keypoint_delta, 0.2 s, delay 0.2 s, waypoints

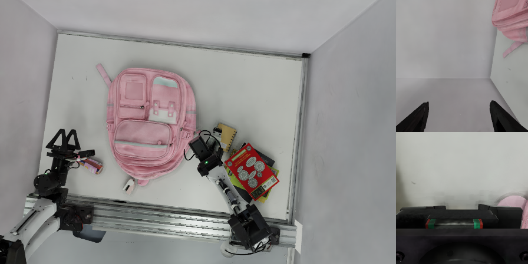R 44 1159 -23, 9 96 26, -94 0 33, 50. L -485 967 38, 20 -3 98, 0 100 3, 78. Camera 1174, -1 100 4, 100 1 0

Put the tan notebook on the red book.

R510496549505500497496502497 L500500500500505500500496500
